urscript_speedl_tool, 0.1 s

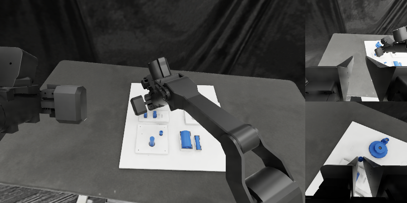R 12 493 394, -24 82 52, 91 0 42, 10. L -198 263 223, 6 63 77, 100 -1 -7, 30. Camera 547, 2 78 62, 100 -2 0

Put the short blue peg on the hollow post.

speedl(in_tool([-0.001, 0.005, 0.002, 0.00, 0.00, 0.00]), a=5) # right
rq_move(244) # right
speedl(in_tool([0.000, 0.000, 0.000, 0.00, 0.00, 0.00]), a=5) # left
rq_move(167) # left
